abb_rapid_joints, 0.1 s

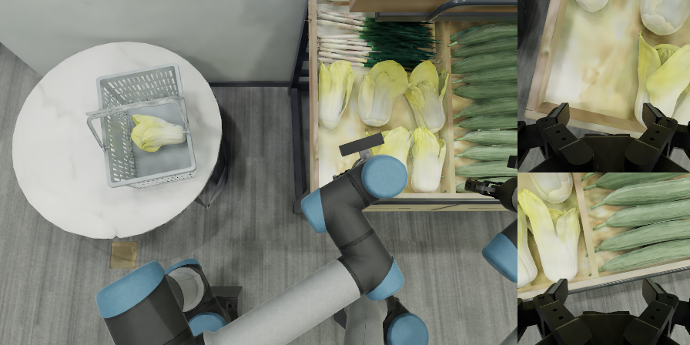R joints -226 -117 108 -100 -82 -35, 379 -426 401, 33 -13 -94, -18 -98 7, 85. L joints -240 -89 91 -108 -81 -76, 426 -127 364, 27 -15 -95, 26 -94 23, 85. Camera 220 139 1197, 23 0 -97, 1 -100 0
T_ROB_R: MoveAbsJ [-226.1,-116.7,108.4,-100.4,-81.6,-35.1], vmax, fine, tool0;
T_ROB_R: g_MoveTo 85.0;
T_ROB_L: MoveAbsJ [-240.5,-88.8,91.3,-107.9,-81.1,-76.4], vmax, fine, tool0;
T_ROB_L: g_MoveTo 84.7;

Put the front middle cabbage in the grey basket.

T_ROB_L: MoveAbsJ [-245.0,-83.2,84.9,-108.0,-80.5,-71.8], vmax, fine, tool0;
T_ROB_L: g_MoveTo 84.6;
